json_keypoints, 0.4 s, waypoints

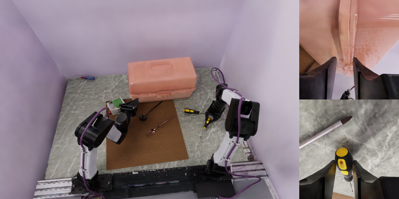R 302 -379 27, 1 -1 -100, -70 -72 0, 26. L 421 60 114, 97 -23 -5, 5 -1 100, 27. Camera -117 5 946, 55 -3 -84, -8 -100 -2
{"right": {"points": [301.1, -377.8, 147.1, 318.6, -362.0, 27.2, 286.2, -395.1, 27.1]}, "left": {"points": [304.0, 87.4, 119.5, 421.8, 59.8, 136.9, 419.6, 60.2, 90.4]}}

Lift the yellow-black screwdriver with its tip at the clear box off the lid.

{"right": {"points": [300.2, -377.0, 149.0, 307.0, -370.1, 29.0, 293.1, -384.4, 29.0]}, "left": {"points": [303.9, 87.2, 119.2, 421.7, 59.7, 136.5, 419.5, 60.0, 90.5]}}
